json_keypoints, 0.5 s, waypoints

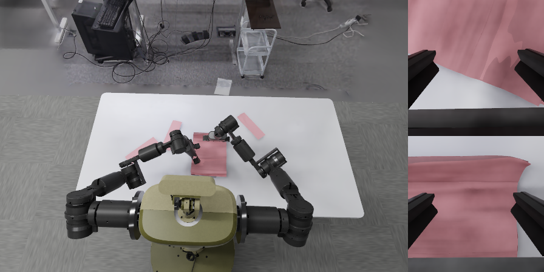R 523 -115 60, 34 -1 -94, -1 -100 0, 78. L 429 0 40, 11 -28 -95, -93 -37 0, 78. Camera -142 -41 1379, 46 0 -89, 4 -100 2
{"right": {"points": [482.1, -114.7, 172.6, 523.3, -66.5, 59.7, 522.6, -164.1, 60.0]}, "left": {"points": [415.4, 33.0, 154.5, 383.8, -18.3, 39.8, 474.3, 18.3, 40.1]}}

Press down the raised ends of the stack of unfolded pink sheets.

{"right": {"points": [486.5, -113.4, 165.9, 527.1, -64.8, 52.8, 526.9, -162.4, 52.9]}, "left": {"points": [415.4, 26.8, 140.4, 383.4, -24.6, 25.8, 474.0, 11.7, 25.9]}}
